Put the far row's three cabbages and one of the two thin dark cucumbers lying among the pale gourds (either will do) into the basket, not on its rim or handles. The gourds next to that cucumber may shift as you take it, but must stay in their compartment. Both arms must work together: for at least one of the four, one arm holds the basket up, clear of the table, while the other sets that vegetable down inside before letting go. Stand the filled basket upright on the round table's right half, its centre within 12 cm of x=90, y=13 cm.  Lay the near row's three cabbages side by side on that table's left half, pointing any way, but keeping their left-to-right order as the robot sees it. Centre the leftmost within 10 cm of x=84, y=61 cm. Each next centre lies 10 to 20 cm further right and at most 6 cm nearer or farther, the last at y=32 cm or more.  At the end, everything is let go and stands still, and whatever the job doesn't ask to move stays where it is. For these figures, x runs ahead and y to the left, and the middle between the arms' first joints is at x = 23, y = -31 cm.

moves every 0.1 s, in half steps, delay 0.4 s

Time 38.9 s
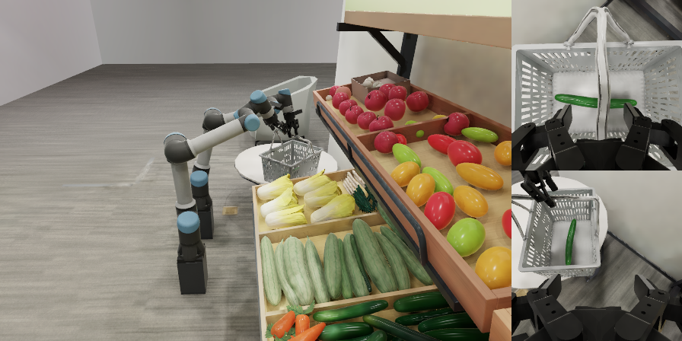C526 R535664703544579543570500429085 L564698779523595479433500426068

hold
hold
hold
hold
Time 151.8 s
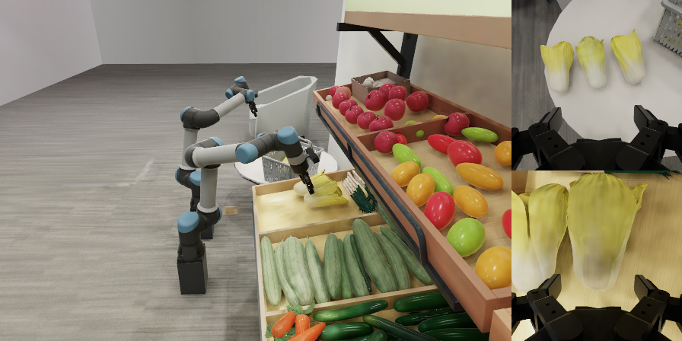C526 R560684574538591515522507403085 L502691878542590509497511401085

R504516505498504501500
R507516506
R507520506500504500500
R504514505
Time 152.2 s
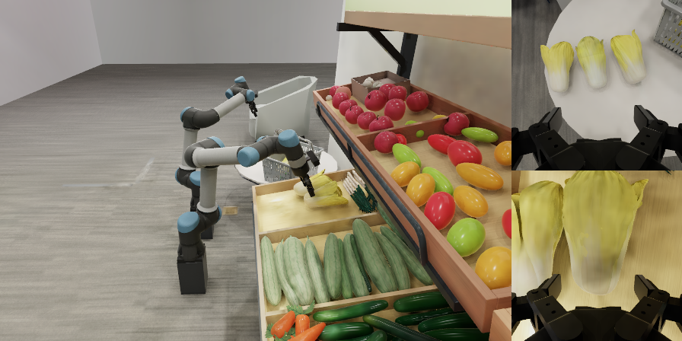C526 R561687575538591514519507402085 L502691878542590509497511401085

R506514504
R507514506
R508518505
R508520505
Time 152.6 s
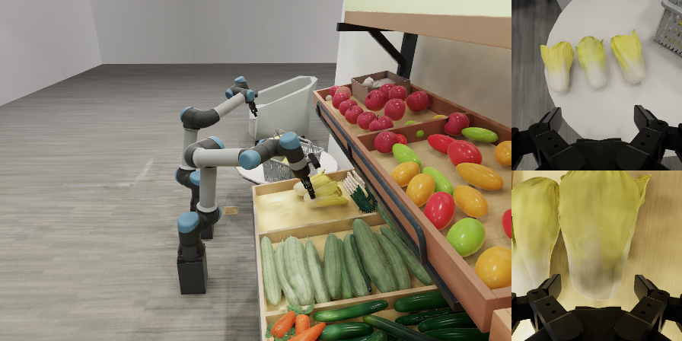C526 R562691575538591513517507402085 L502691878542590509497511401085

R508520503
R508520503
R505514502
R505514502
